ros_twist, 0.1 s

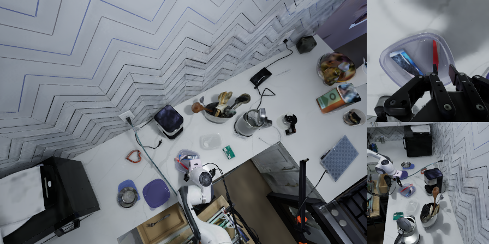R 448 -177 91, 25 6 -97, -24 97 0, 27. Camera 426 -112 1348, 24 -18 -95, -60 -80 0

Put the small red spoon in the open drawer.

twist: {linear: {x: 0.020, y: -0.004, z: -0.071}, angular: {x: 0.01, y: 0.02, z: 0.15}}
gripper: {position: 0.027}
